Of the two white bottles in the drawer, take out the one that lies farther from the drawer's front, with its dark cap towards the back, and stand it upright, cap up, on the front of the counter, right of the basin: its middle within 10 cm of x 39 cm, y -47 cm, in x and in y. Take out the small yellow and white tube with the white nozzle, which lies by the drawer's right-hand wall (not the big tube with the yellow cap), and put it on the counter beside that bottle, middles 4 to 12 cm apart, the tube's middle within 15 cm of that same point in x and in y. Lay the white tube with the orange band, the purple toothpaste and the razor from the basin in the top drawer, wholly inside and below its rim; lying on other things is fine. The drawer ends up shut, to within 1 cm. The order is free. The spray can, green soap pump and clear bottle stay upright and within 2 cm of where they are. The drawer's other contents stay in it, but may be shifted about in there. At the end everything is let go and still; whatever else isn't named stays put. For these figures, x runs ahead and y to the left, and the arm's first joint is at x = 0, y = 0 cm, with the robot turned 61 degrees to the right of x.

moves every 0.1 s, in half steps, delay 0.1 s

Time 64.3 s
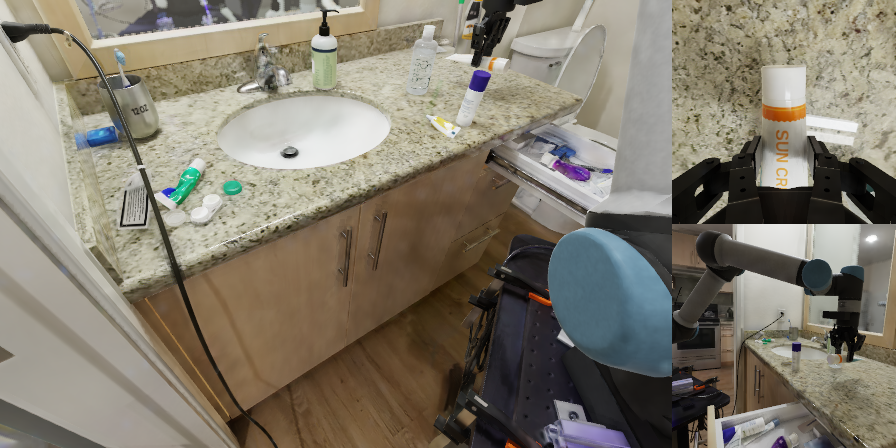C545 R596573478500600499425499434039

R510464499
R508472501
R506476503
R504480503
R504486503
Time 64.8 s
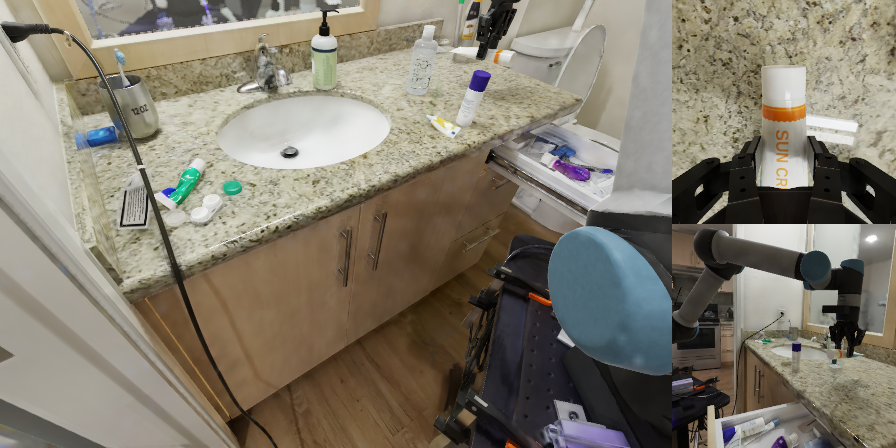C545 R597570477500600499425499434039

R502492502
hold
hold
R498504500
R498506500
